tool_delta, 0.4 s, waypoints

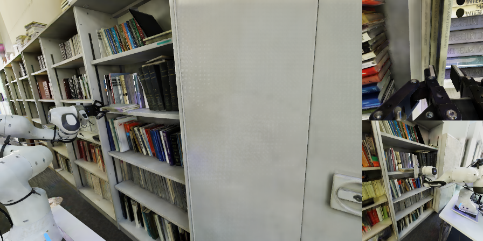R -522 149 1221, 65 5 76, 3 -100 3, 29. Camera 621, -2 22 97, 100 9 0

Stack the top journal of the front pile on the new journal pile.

R508499519500502499500
